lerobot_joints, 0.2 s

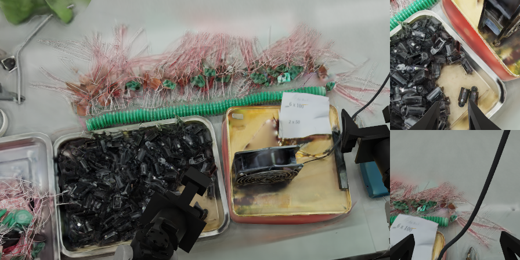R joints 31 -5 -4 126 -5 -27 -1, 441 -265 171, 92 -3 -38, -3 -100 1, 90. L joints -29 13 -12 -131 -32 54 43, 342 98 116, 48 -35 -80, -66 -75 -7, 29. Camera 169 112 1022, 33 -6 -94, -17 -98 0
{"right_j1.pos": 31.0, "right_j2.pos": -4.6, "right_j3.pos": -3.7, "right_j4.pos": 126.1, "right_j5.pos": -5.2, "right_j6.pos": -27.4, "right_j7.pos": -0.8, "right_grip.pos": 100, "left_j1.pos": -29.3, "left_j2.pos": 13.4, "left_j3.pos": -12.2, "left_j4.pos": -130.8, "left_j5.pos": -32.1, "left_j6.pos": 54.0, "left_j7.pos": 42.6, "left_grip.pos": 33}

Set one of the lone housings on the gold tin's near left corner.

{"right_j1.pos": 30.9, "right_j2.pos": -4.6, "right_j3.pos": -3.7, "right_j4.pos": 126.3, "right_j5.pos": -5.2, "right_j6.pos": -27.7, "right_j7.pos": -0.9, "right_grip.pos": 99, "left_j1.pos": -28.4, "left_j2.pos": 8.1, "left_j3.pos": -13.0, "left_j4.pos": -129.4, "left_j5.pos": -51.2, "left_j6.pos": 54.0, "left_j7.pos": 61.6, "left_grip.pos": 32}
